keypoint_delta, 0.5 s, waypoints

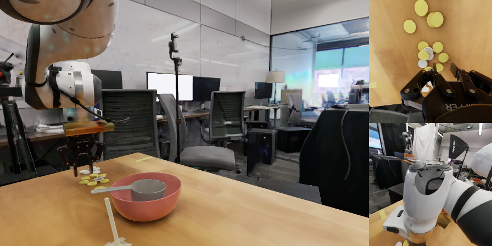R -338 250 695, -3 100 4, -80 0 -60, 39. Camera 285, 0 14 99, 100 2 0

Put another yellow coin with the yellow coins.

R494509508509500479495498533
